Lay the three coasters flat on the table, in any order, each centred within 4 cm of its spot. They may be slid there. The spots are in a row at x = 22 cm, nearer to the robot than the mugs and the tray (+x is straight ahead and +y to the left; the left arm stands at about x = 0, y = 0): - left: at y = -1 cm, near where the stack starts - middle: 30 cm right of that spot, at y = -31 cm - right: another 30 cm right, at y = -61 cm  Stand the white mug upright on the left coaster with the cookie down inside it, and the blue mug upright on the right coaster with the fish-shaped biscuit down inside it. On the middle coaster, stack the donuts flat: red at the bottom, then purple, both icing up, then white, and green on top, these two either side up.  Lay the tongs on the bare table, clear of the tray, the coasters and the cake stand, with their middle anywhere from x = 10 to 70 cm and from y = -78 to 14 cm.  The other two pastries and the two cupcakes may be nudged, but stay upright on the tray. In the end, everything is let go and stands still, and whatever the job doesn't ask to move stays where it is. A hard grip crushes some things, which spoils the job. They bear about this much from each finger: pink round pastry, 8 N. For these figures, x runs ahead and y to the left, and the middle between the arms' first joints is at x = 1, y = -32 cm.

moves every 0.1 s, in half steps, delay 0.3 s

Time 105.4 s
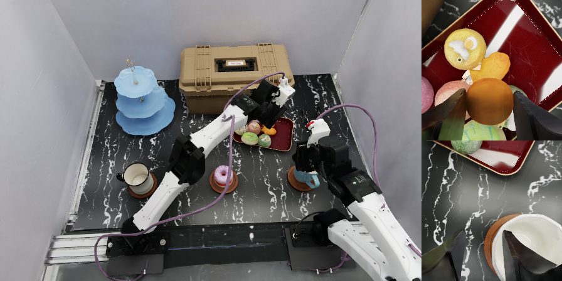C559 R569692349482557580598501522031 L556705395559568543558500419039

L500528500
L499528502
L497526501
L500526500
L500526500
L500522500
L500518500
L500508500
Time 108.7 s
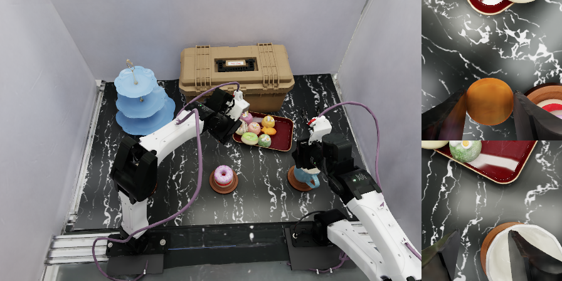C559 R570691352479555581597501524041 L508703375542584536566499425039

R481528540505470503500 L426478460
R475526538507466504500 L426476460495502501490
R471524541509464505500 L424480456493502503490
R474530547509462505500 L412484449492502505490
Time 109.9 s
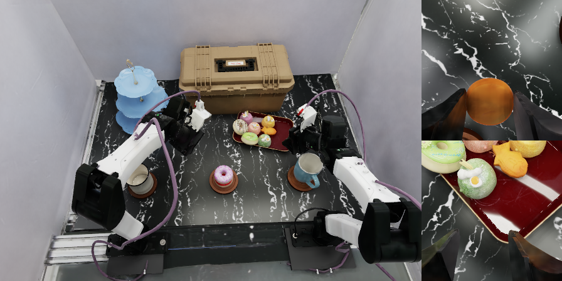C559 R566704372449551569582504557041 L474702363532589533571501429039

R479504543512468507500 L429490448491504504490
R479506539512468507500 L432488447491506504490
R476504539512466507500 L431490444489506503490
R476508548512462507500 L420490440488504504490
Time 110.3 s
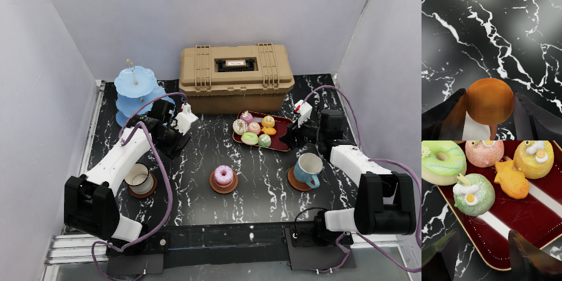C559 R564707379439548564574504567041 L462701359528590532572502431039

R480510537508468507500 L434490444489504503490
R480514530508468507500 L437490441489506503490
R478512524506470506500 L444490443488508500490
R479512527505470508500 L443490444488506500490
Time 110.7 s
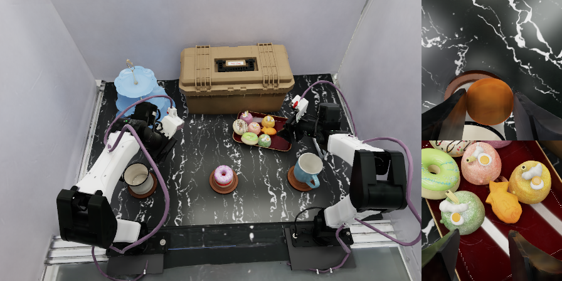C559 R562709387431544557564502577041 L450700355524592530574503432039

R480516521503472507500 L450490447488506500490
R482516510499476506500 L464492451489508498490
R485516498496482507500 L481492458490508497490
R486520492493484508500 L486498461491506495490
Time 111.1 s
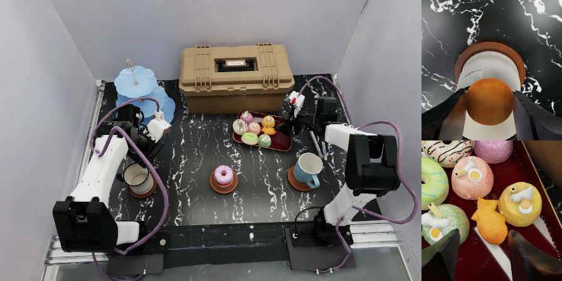C559 R561710394424540551555498583041 L440699351521594528574504433039

R487524490491486506500 L491500464493506496490
R489526491491488506500 L491502464493504496490
R489526491491490506500 L492500467494504494490
R488526488491490506500 L492500467494504494490
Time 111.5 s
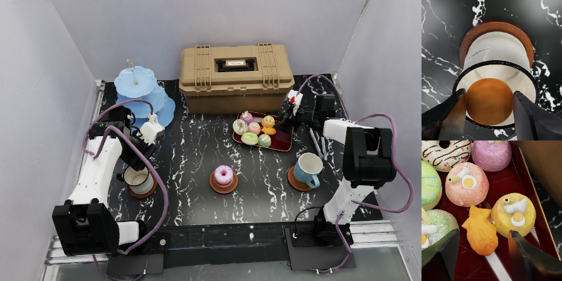C559 R560711397420538547549496587041 L435699348519595526574504433039

R489524491491490506500 L491500469494504494490
R490520494494490506500 L495500469494504494490
R490514494494490506500 L501498471494504494490
R492510490494492506500 L507496474495504492490
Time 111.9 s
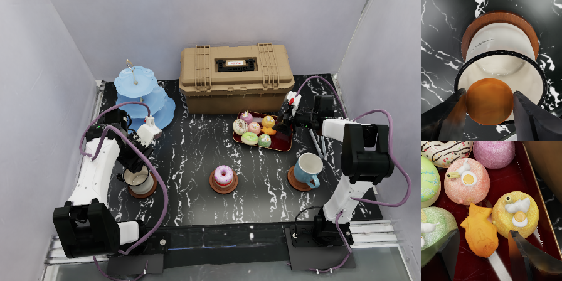C559 R559714397419538545547497588041 L432700347518595525574504433039

R490508489494494506500 L508494475497504493490
R491508488491494506500 L508494475497502493490
R490510485491494506500 L510494476495502492490
R490510485491494506500 L509494477495502492490
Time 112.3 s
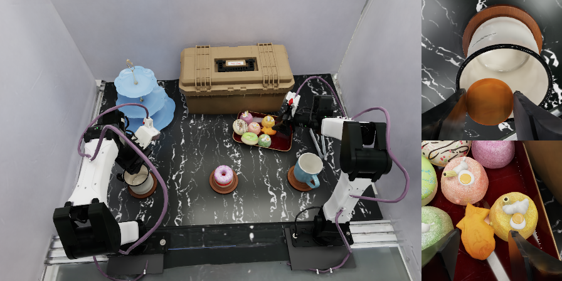C559 R559715398418538544546496589041 L430701346518595525573504432039

R492510486491496506500 L508494479495502492490
R495508490492496505500 L507496485
R496504491495498501500 L505496491
R499504495 L504498498
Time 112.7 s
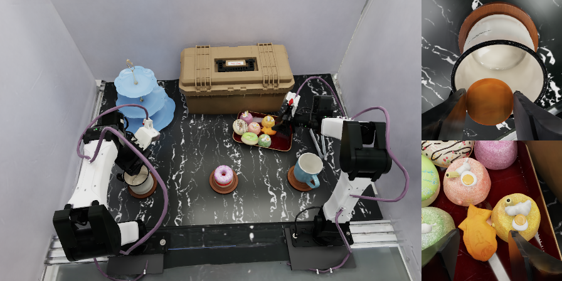C559 R559715397417537542544497590041 L431701344519595524573502432039

hold
hold
R501496503 L500500504
R501496503 L498500503
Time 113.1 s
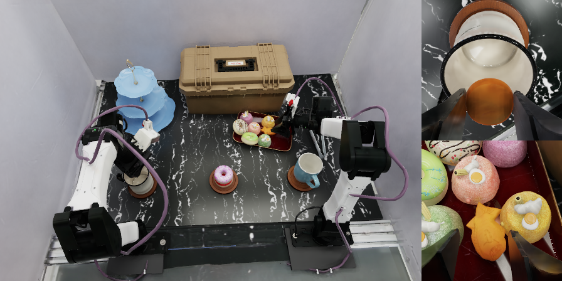C559 R558717396416537540543501590041 L432700342522595522573499431039

R501498503 L498500503
L498500503
L498500503
L500500504
L498500503
L498500503
L498500503
L498500503
L498500503
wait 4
